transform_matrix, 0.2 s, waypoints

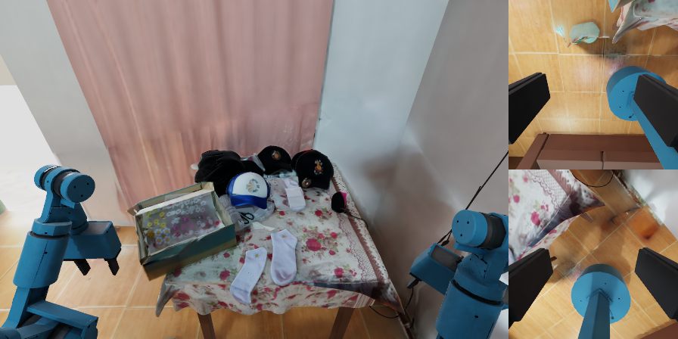R 388 -421 218, 26 0 -97, -66 -73 -17, 72. L 460 427 223, -2 1 -100, 1 -100 -1, 72. Base. Camera 55 -1 803, 84 1 -54, 0 -100 -1
right matrix: 0.707 -0.658 0.257 0.388 -0.681 -0.732 -0.002 -0.421 0.190 -0.173 -0.966 0.218; gripper: 0.072
left matrix: 1.000 0.007 -0.021 0.460 0.007 -1.000 0.009 0.427 -0.021 -0.009 -1.000 0.223; gripper: 0.072
base: 0.000 0.000 0.000

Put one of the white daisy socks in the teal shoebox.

right matrix: 0.708 -0.658 0.257 0.388 -0.680 -0.733 -0.002 -0.421 0.190 -0.173 -0.966 0.218
base: 0.010 -0.003 -0.006
